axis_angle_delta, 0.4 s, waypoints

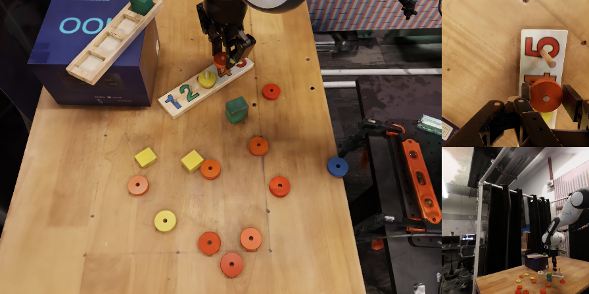R 564 -126 53, 0 0 -100, -70 71 0, 36. Camera 530 328 552, 4 -45 -89, -100 -9 0

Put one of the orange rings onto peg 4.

position: 0.1 -0.1 -1.3; rotation: -0.56 0.35 0.75 0.5; gripper: 0.1
